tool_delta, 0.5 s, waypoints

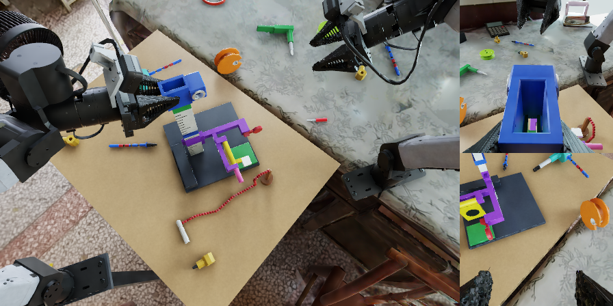R 168 468 400, -79 61 1, 1 0 100, 60. L -113 420 277, 90 26 35, 37 -1 -93, 30. Camera 709, -2 93 37, 100 2 0

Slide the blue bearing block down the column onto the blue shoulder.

R500500500500500500501 L480500505500497498496
